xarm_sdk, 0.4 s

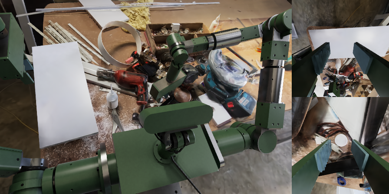R 361 -125 33, 0 0 -100, 40 -92 0, 41. L 388 355 267, 1 0 -100, 100 6 1, 47. Base. Head 0 48. Camera -2 148 735, 46 -24 -85, -24 -96 14
right.set_servo_cartesian([361.0, -125.5, 33.2, 180.0, -0.3, 23.4])
right.set_gripper_position(403)
left.set_servo_cartesian([387.9, 355.0, 267.1, 179.2, 0.1, 93.2])
left.set_gripper_position(462)
base.move(0.0, 0.0, 0.0)
head.move(0.0, 47.7)

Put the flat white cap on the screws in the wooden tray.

right.set_servo_cartesian([361.2, -125.2, 28.8, 180.0, -0.3, 23.4])
right.set_gripper_position(400)
left.set_servo_cartesian([387.8, 355.0, 267.1, 179.1, 0.1, 93.1])
left.set_gripper_position(460)
